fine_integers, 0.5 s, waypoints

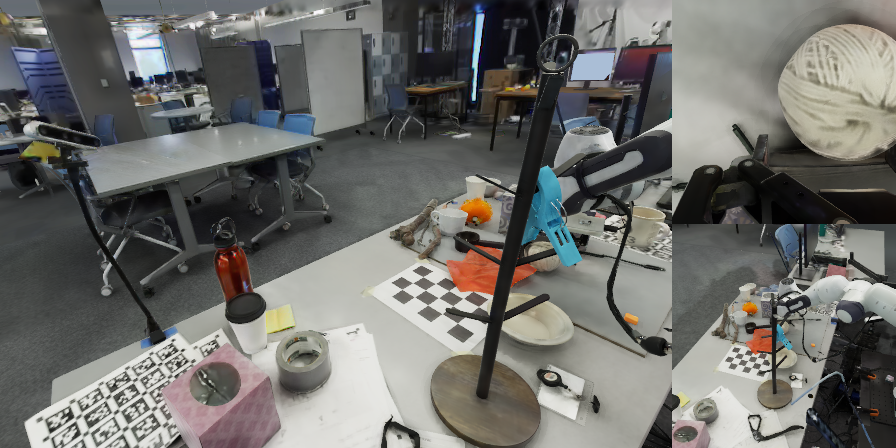R 690 -443 42, 12 -20 -97, 94 33 5, 87. Camera 445 470 541, 71 -56 -44, -64 -76 -7
68983,-44305,4167,16963,23748,-1369,8675

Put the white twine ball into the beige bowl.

66403,-42944,4300,16935,23671,-1472,8720
